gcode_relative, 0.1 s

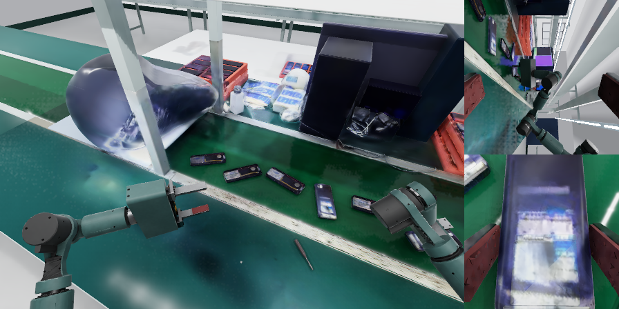R 584 -530 32, 6 -57 -82, -99 -11 0, 55. L 599 71 189, 31 -95 0, 0 0 100, 78. Base. Camera 302 -2 620, 72 1 -69, 1 -100 0

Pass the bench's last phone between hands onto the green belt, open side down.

T1 G91 G1 X-0.7 Y-0.1 Z-6.0 A0.1 B0.1 C0.0 S14.3
T2 G91 G1 X0.0 Y0.0 Z0.0 A0.0 B0.0 C0.0 S77.9
